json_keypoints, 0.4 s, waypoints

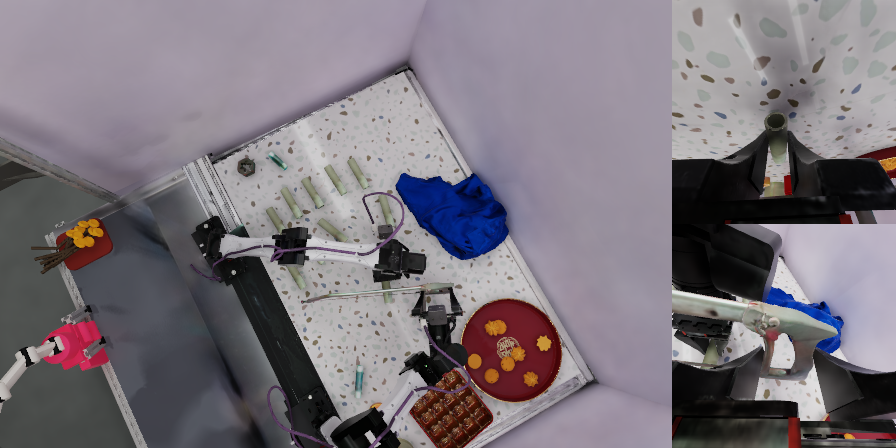R 463 -143 177, 50 86 -12, 83 -44 33, 70. L 379 -40 43, 2 -1 -100, 91 -41 2, 25. Camera 219 -13 1434, 9 13 -99, 84 -54 0
{"right": {"points": [403.0, -246.1, 190.5, 425.7, -123.3, 161.9, 500.4, -163.0, 191.2]}, "left": {"points": [376.1, -39.2, 163.3, 399.5, -49.5, 43.9, 358.3, -30.7, 42.8]}}

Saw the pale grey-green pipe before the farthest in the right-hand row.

{"right": {"points": [402.9, -246.1, 190.3, 442.0, -132.0, 168.2, 483.9, -154.2, 184.6]}, "left": {"points": [376.2, -39.6, 158.9, 387.6, -44.1, 39.1, 369.4, -35.9, 38.7]}}
